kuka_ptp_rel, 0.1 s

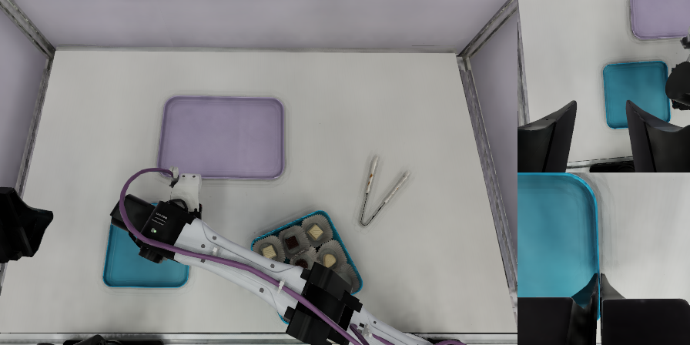R joints 64 152 143 -76 13 65, 228 159 27, 24 1 -97, -1 -100 -2, 2. L joints 23 57 72 -60 21 19, 243 352 276, 75 -7 -66, -9 -100 1, 50. Camera 145 11 760, 32 0 -95, 0 -100 0

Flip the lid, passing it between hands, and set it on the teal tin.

R: PTP_REL {A1 0.02, A2 -0.26, A3 0.00, A4 0.00, A5 0.03, A6 -0.06}
R: GRIP(0.0)
L: PTP_REL {A1 0.07, A2 0.21, A3 0.06, A4 -0.26, A5 0.39, A6 -1.64}
L: GRIP(50.2)
